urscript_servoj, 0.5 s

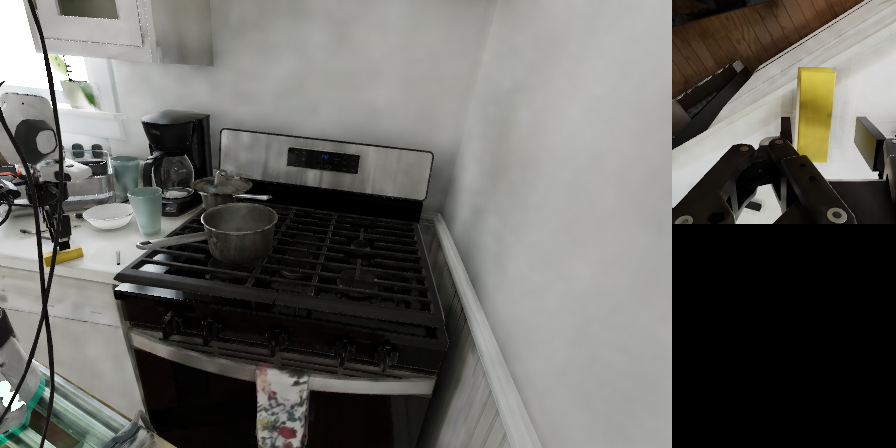R joints 9 -1 35 -157 5 155 54, 283 281 80, -3 3 -100, 24 97 2, 51. Camera -118 -605 525, 85 33 -42, 40 -91 9
servoj([0.1633, -0.0103, 0.6077, -2.7321, 0.0794, 2.7132, 0.9507])
rq_move(108)

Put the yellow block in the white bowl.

servoj([0.1487, 0.1060, 0.5833, -2.7463, -0.0918, 2.8262, 1.0712])
rq_move(107)
